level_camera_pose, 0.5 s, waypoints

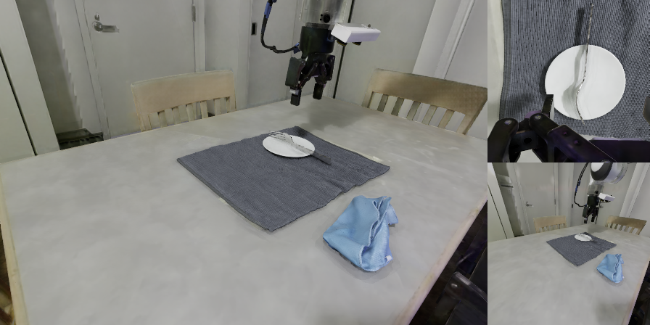R 160 183 650, -1 100 1, -72 0 -69, 88. Camera 325, 2 48 88, 100 -5 0
R540546413499600501428500431088

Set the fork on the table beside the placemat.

R539548414500600500427500431088
